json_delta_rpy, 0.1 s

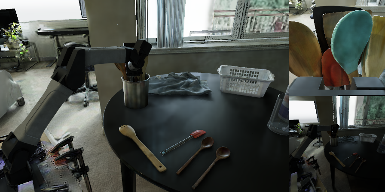R 582 180 157, 40 82 -42, 89 -46 -6, 11. Camera 25 -575 518, 58 68 -46, 76 -65 -2

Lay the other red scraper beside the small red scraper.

{"arm": {"position": {"x": 0.0, "y": -0.1, "z": 15.1}, "rotation": {"roll": 2.3, "pitch": -1.2, "yaw": -0.1}, "grip": 0.00}}
